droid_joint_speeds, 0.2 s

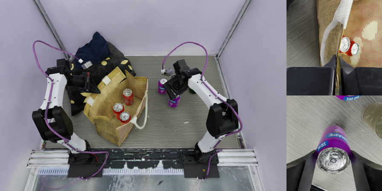R joints 18 96 79 -54 -8 -20, 331 -186 124, 27 23 -93, 63 -78 -1, 66. L joints 12 92 83 -70 52 25, 307 242 210, 27 -75 -60, -42 -66 63, 4. Camera -175 -2 971, 51 0 -86, 0 -100 0

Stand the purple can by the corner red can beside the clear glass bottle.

[0.00, -0.01, -0.15, 0.17, 0.00, 0.00, 0.73, 0.00, 0.00, 0.00, 0.00, 0.00, 0.00, 1.00]
